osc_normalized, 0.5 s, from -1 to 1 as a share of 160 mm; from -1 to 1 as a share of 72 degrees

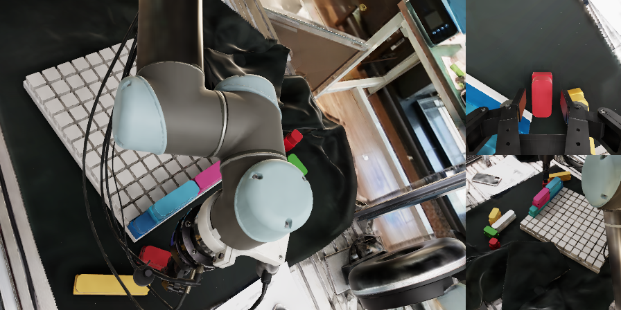R 748 -157 68, 0 0 -100, 78 -63 0, 46. Camera 775 -386 768, -21 52 -83, 40 82 41

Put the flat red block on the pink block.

[-0.002, -0.006, -0.170, 0.000, 0.000, 0.000, -0.06]
